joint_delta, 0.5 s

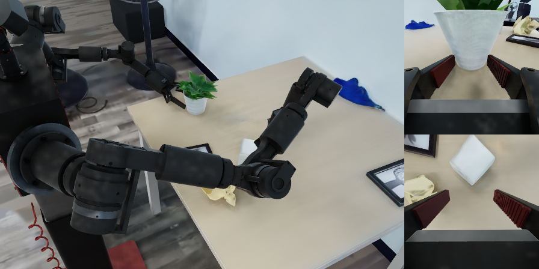R joints -32 60 82 -59 56 107 -65, 613 -221 120, 0 24 -97, 100 0 0, 86. L joints 81 73 -93 -78 -102 44 79, 545 283 28, 47 -82 -32, -87 -50 0, 67. Camera -9 -903 985, 35 66 -66, 89 -46 0

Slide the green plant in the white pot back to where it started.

L467524608452586392397501
